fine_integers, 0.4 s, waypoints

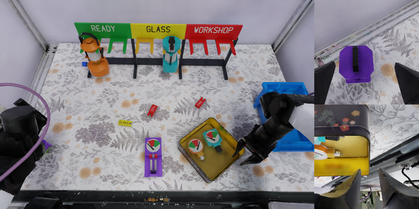R 178 -265 85, -17 19 -97, -79 -61 2, 29. L 227 419 187, 52 77 -36, 83 -55 3, 98. Camera 14 7 708, 50 0 -87, 1 -100 1
17763,-26519,8467,-27170,13331,3579,2871,22716,41925,18748,-19565,-10750,-13707,9782

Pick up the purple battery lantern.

17582,-26337,9144,-27029,13235,3770,3000,21509,43082,16547,-18981,-10914,-13306,9830
